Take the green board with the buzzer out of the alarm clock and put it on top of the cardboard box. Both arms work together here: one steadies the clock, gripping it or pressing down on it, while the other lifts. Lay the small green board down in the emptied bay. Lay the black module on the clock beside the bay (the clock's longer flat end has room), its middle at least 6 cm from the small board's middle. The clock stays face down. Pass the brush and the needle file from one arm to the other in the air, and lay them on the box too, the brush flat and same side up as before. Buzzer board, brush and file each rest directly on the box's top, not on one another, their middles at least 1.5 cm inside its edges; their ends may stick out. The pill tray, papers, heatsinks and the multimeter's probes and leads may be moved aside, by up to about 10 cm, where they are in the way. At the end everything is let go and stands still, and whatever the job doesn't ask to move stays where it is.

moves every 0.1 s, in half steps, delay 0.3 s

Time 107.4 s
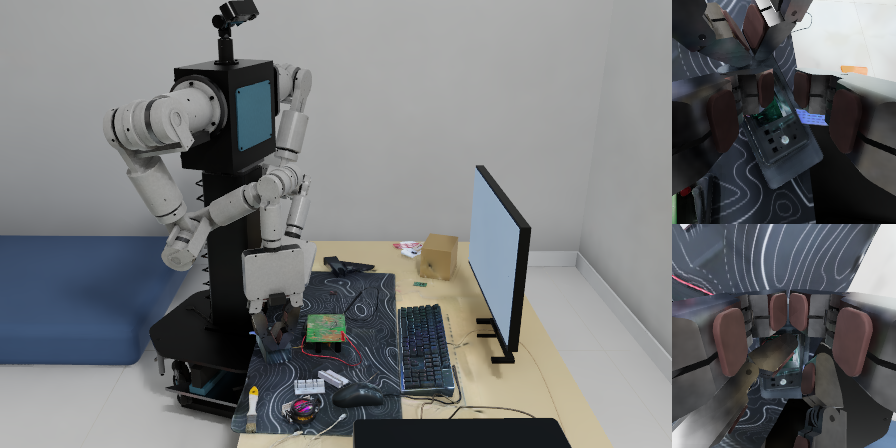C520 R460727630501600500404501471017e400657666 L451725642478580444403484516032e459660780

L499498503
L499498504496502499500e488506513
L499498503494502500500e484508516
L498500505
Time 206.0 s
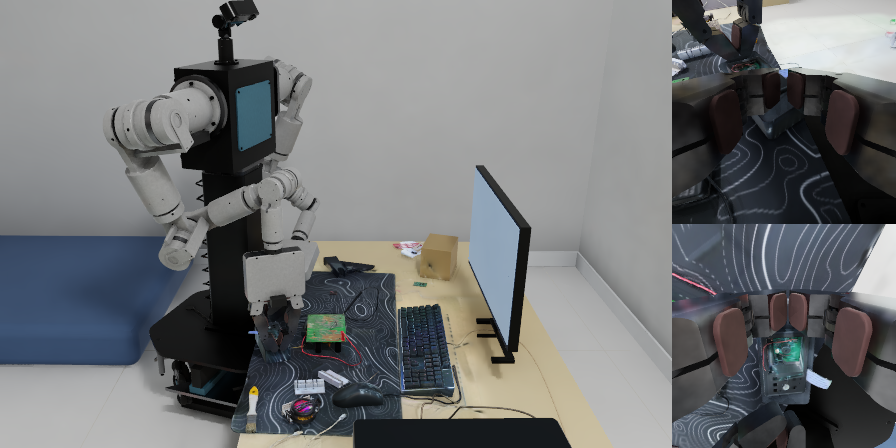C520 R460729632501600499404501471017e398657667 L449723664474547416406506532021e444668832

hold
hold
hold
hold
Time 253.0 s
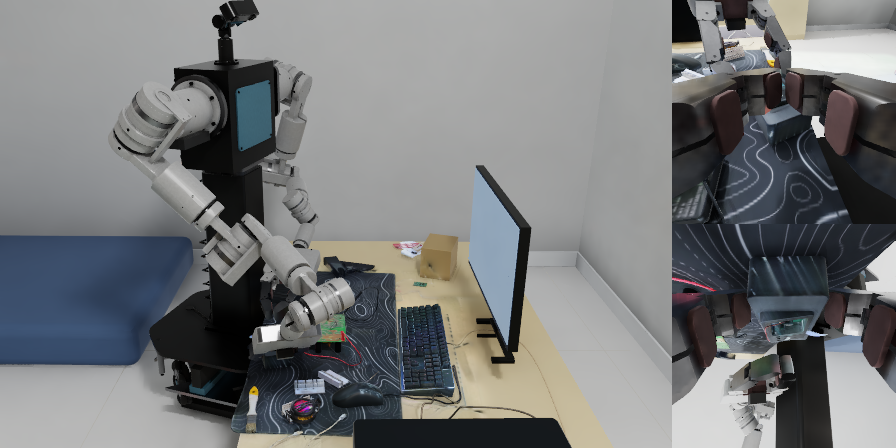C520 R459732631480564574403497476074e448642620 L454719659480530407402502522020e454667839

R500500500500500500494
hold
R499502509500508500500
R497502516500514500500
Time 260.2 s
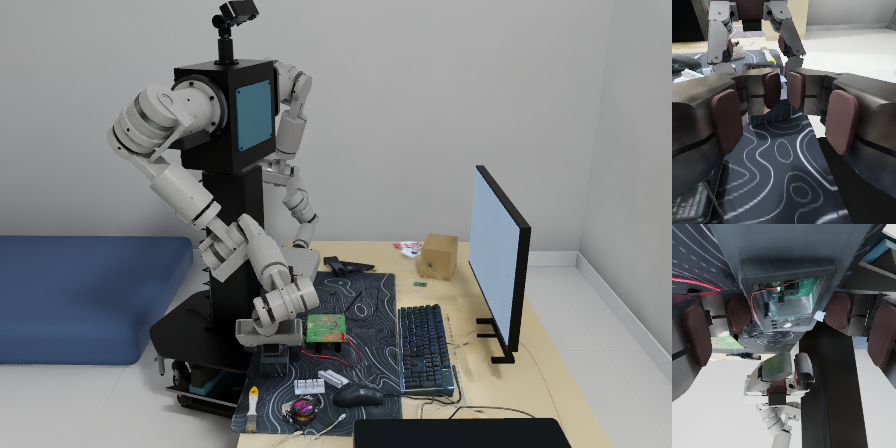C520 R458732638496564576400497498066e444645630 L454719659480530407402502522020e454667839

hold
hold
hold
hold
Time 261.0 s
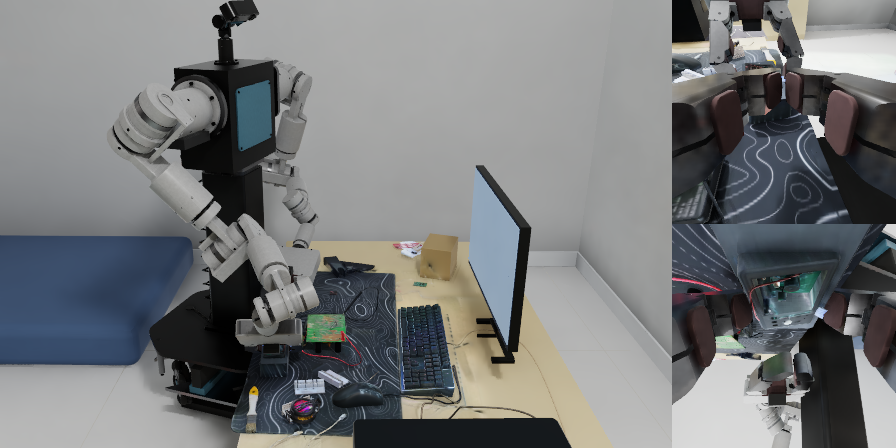C520 R458732638496564576400497498067e444645630 L454719659480530407402502522020e454667839

hold
hold
hold
R500500500500500500506
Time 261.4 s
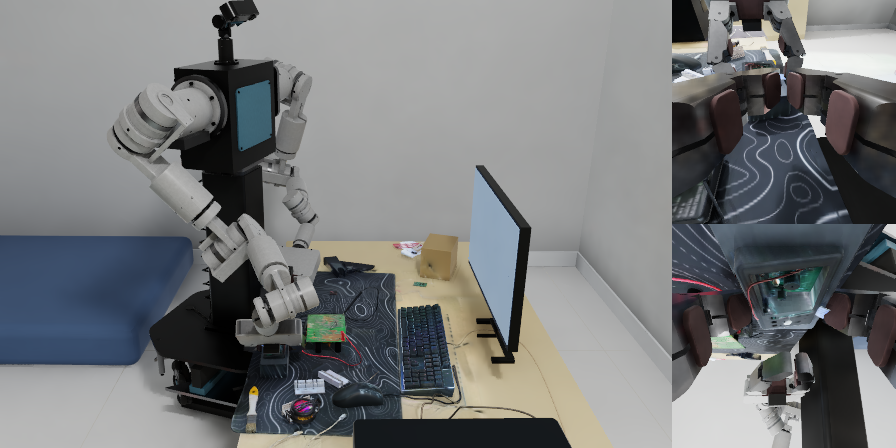C520 R458732638496564576400497498066e444645630 L454719659480530407402502522021e454667839

hold
hold
hold
hold
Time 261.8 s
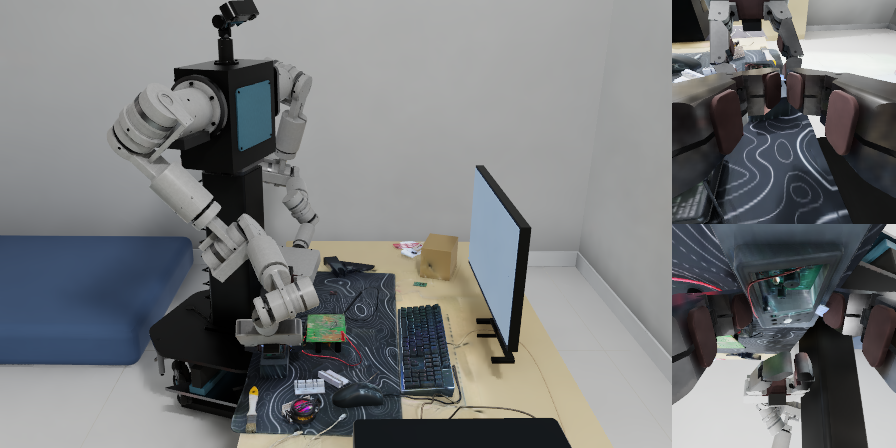C520 R458732638496564576400497498066e444645630 L454719659480530407402502522020e454667839

R500500500500500500506
hold
hold
hold
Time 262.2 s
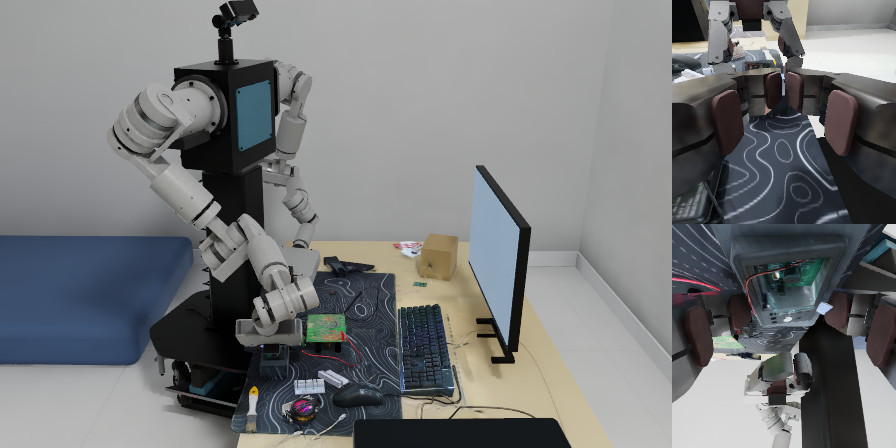C520 R458732638496564576400497498068e444645630 L454719659480530407402502522020e454667839

hold
R500500500500500500507
hold
hold
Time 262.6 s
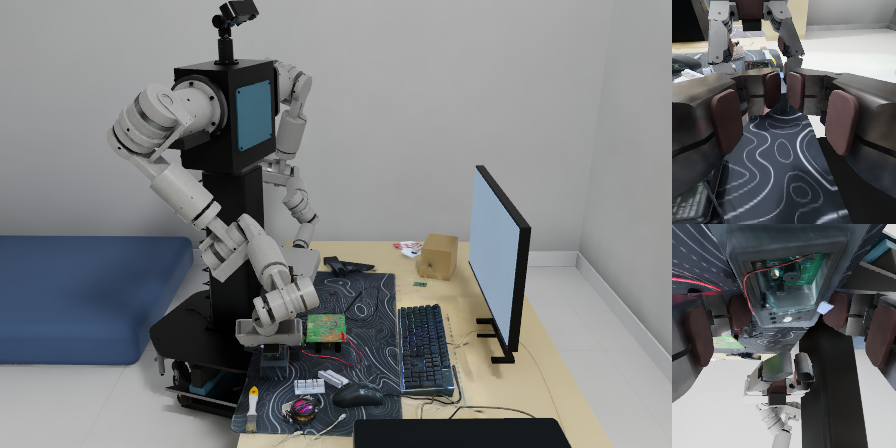C520 R458732638496564576400497498066e444645630 L454719659480530407402502522021e454667839

hold
hold
R500500500500500500506
hold
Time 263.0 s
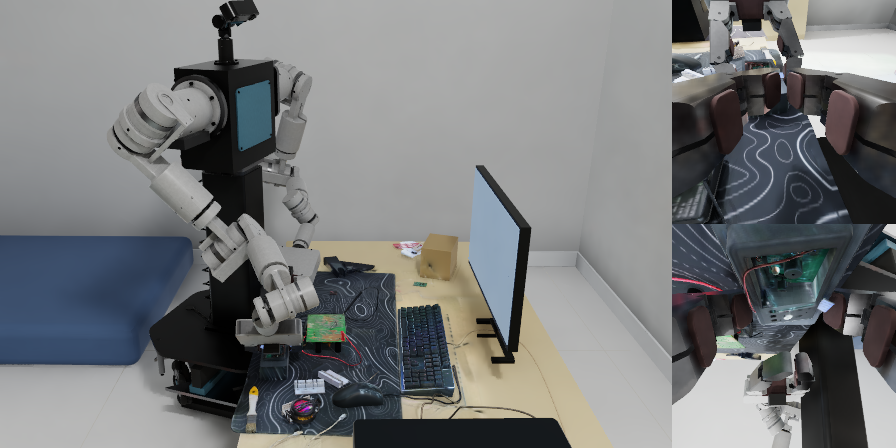C520 R458732638496564576400497498068e444645630 L454719659480530407402502522020e454667839

hold
hold
hold
R500500500500500500506
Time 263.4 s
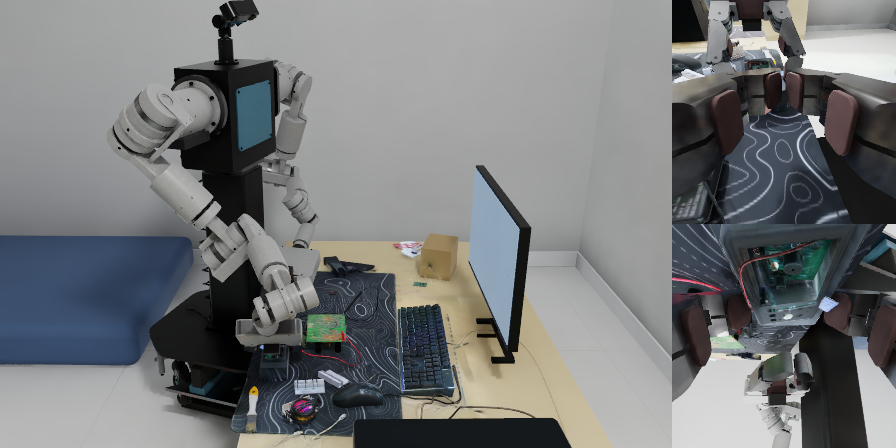C520 R458732638496564576400497498066e444645630 L454719659480530407402502522020e454667839

hold
hold
hold
hold
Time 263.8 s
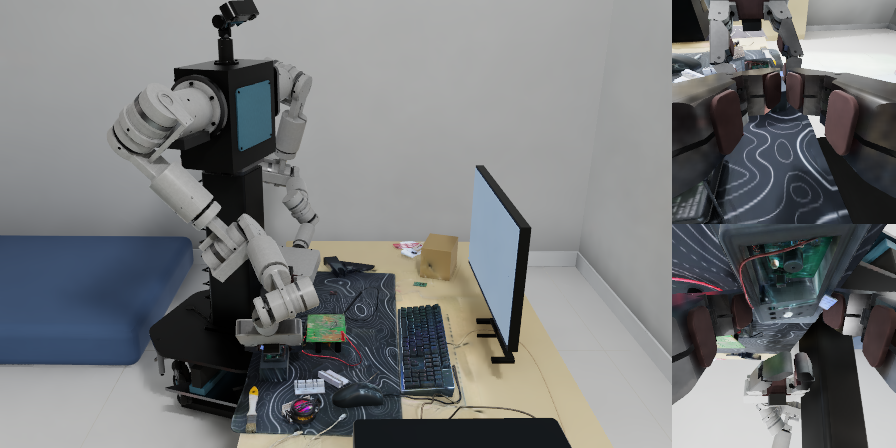C520 R458732638496564576400497498065e444645630 L454719659480530407402502522020e454667839

R500500500500500500507
hold
R500500500500500500525
R500500500500500500526
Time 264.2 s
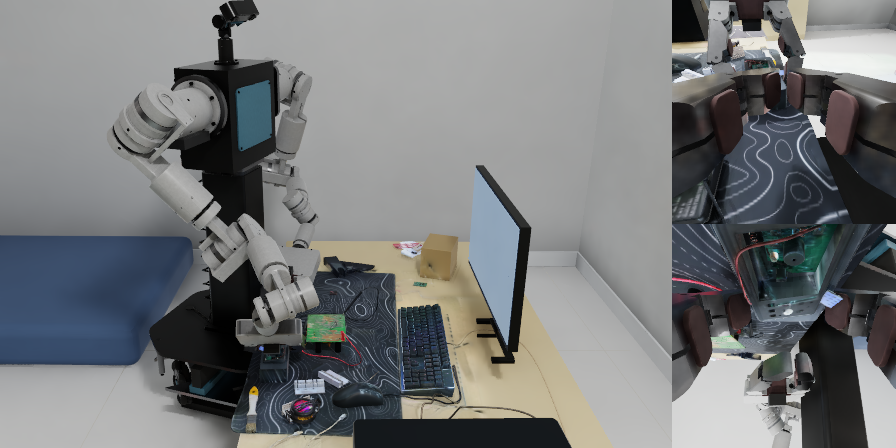C520 R458732638497564576400497498068e444645630 L454719659480530407402502522020e454667839

R500500500500500500512
hold
hold
hold
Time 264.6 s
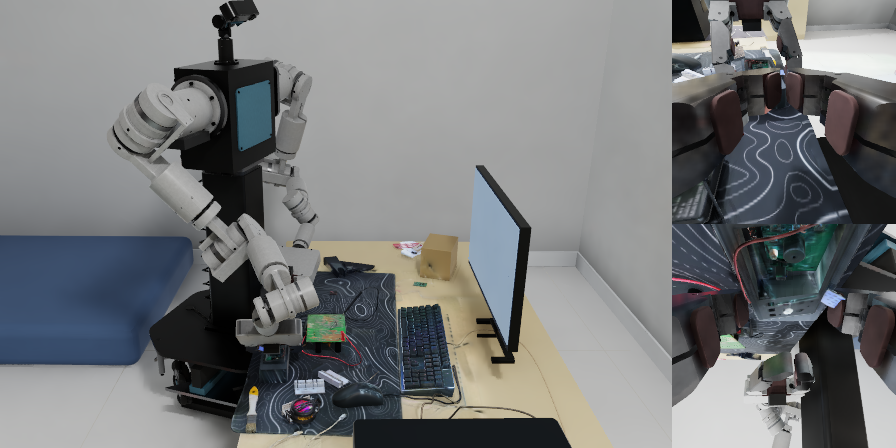C520 R458732638497564576400497498090e444645630 L454719659480530407402502521020e454667839

hold
hold
hold
hold
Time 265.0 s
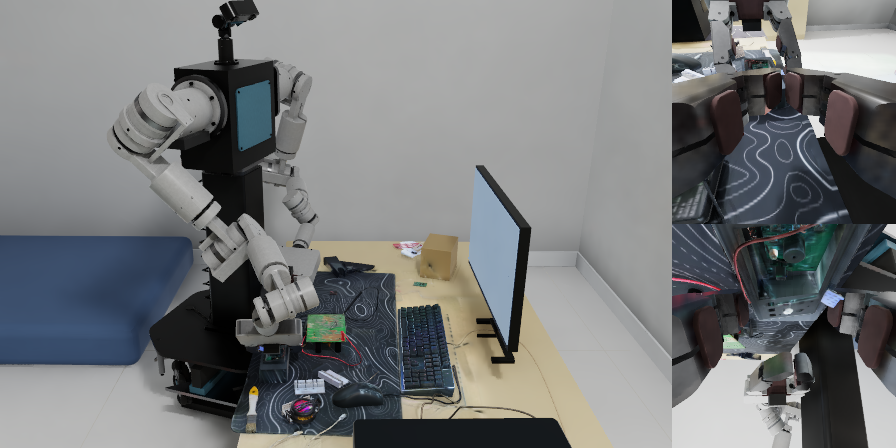C520 R458732638497564576400497498093e444645630 L454719659480530407402502521020e453667839

hold
hold
hold
hold
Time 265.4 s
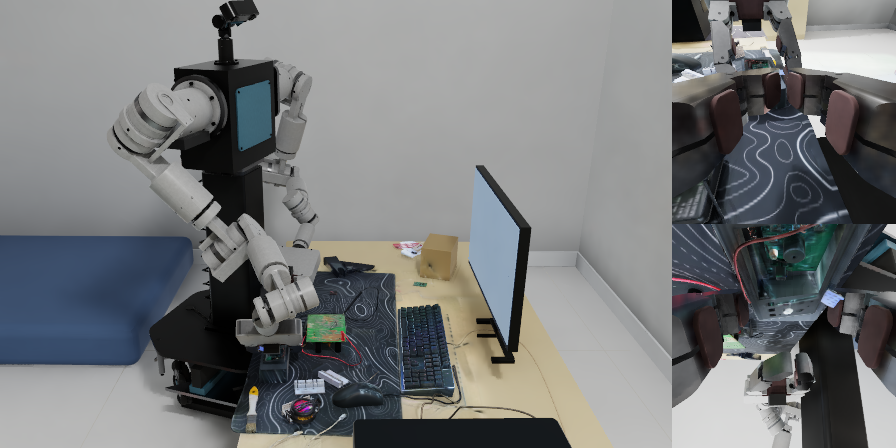C520 R458732638497564576400497498093e444645630 L454719659480530407402502521021e453667839

hold
hold
hold
hold
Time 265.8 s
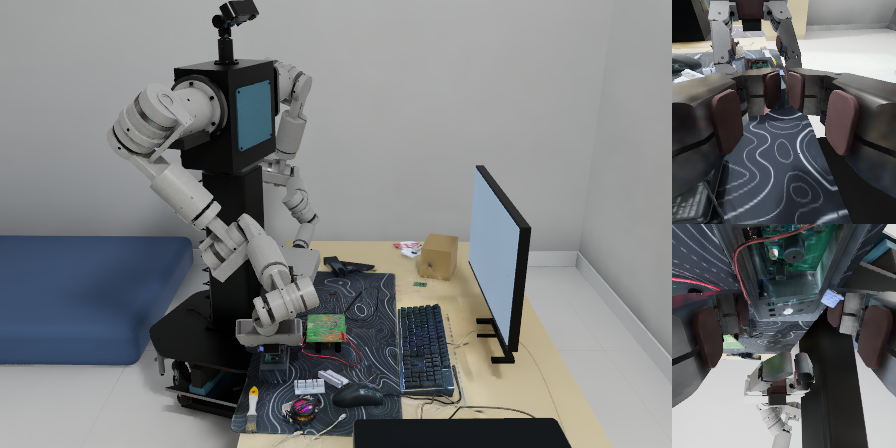C520 R458732638497564576400497498093e444645630 L454719659480530407402502521020e453667839

hold
hold
hold
hold
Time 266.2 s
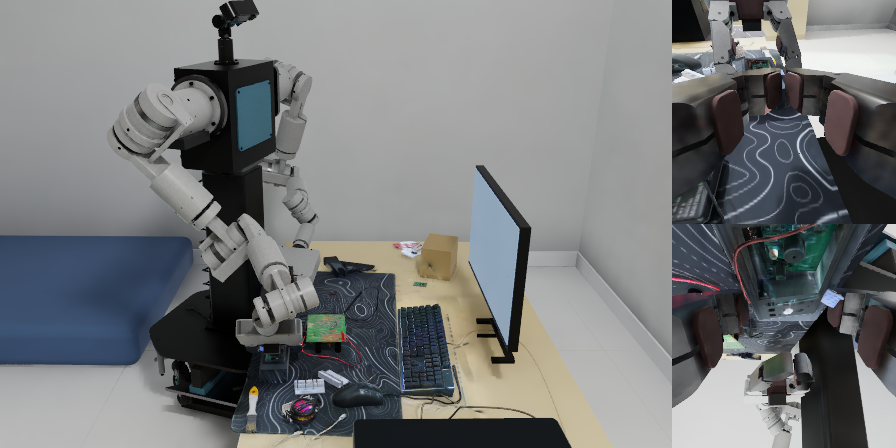C520 R458732638497564576400497498093e444645630 L454719659480530407402502521020e453667839

hold
hold
hold
hold
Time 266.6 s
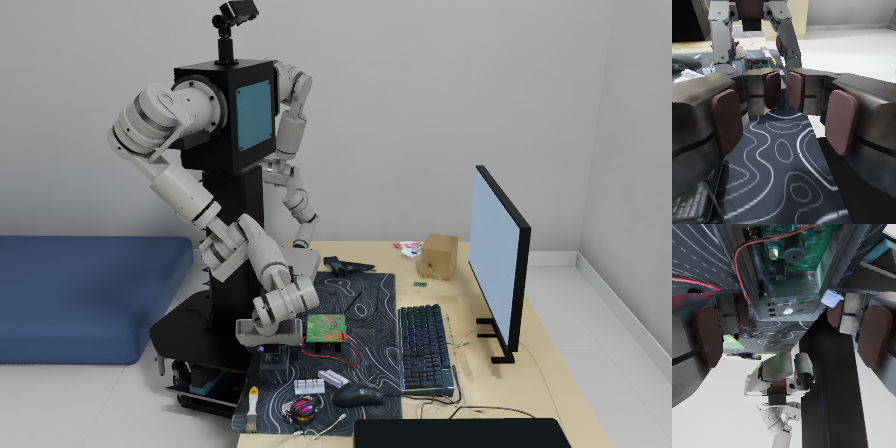C520 R458732638497564576400497498093e444645630 L454719659480530407402502521021e453667839

hold
hold
hold
hold
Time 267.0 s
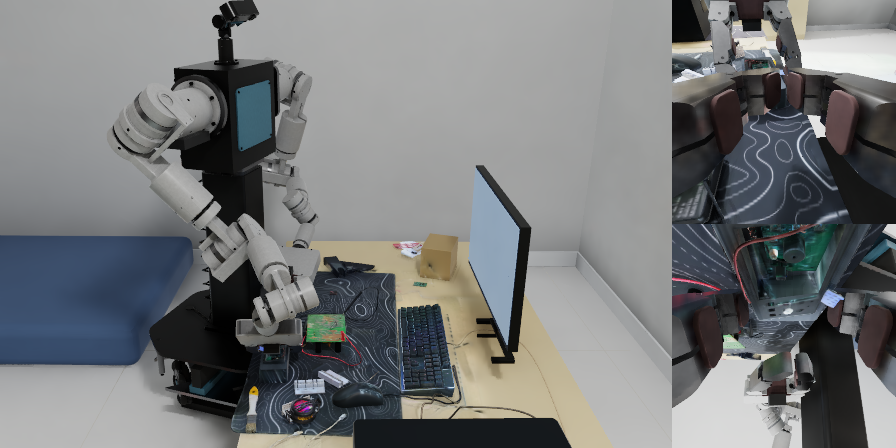C520 R458732638497564576400497498093e444645630 L454719659480530407402502521020e453667839

hold
hold
hold
hold
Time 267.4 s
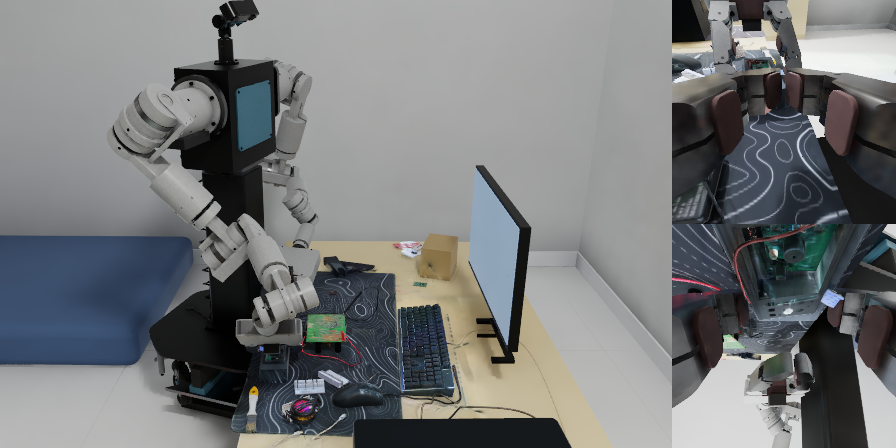C520 R458732638497564576400497498093e444645630 L454719659480530407402502521020e453667839

hold
hold
hold
hold
